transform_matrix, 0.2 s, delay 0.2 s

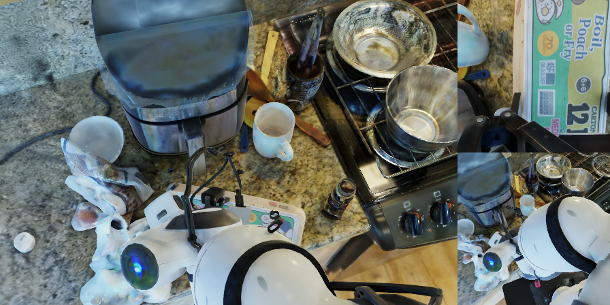R 357 118 88, 44 -34 -83, -83 18 -52, 86. Camera 57 113 1070, 42 -1 -91, -3 -100 0
matrix: -0.329 -0.834 0.443 0.357 -0.923 0.185 -0.337 0.118 0.199 -0.520 -0.830 0.088; gripper: 0.086

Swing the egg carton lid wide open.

matrix: -0.330 -0.835 0.441 0.359 -0.923 0.187 -0.337 0.118 0.198 -0.518 -0.832 0.088; gripper: 0.087
